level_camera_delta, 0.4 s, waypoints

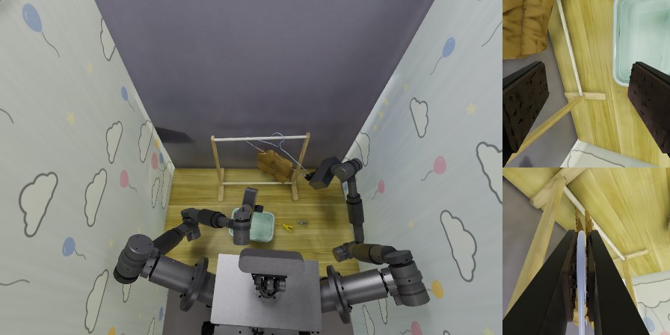R 286 1166 638, -42 86 29, -55 1 -83, 5. L 12 1099 472, 12 86 50, -20 52 -83, 55. Camera 1424, 1 86 51, 100 -1 0

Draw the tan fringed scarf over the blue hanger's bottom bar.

R494518503500500500495 L500500500500500500501
